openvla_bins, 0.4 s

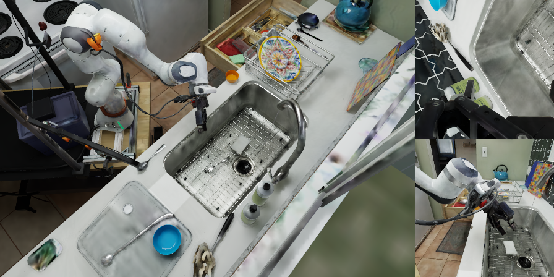R -22 -25 1241, 9 98 16, 14 -17 98, 88. Camera 1230, 0 -45 -89

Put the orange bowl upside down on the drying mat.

148 54 165 125 180 88 255
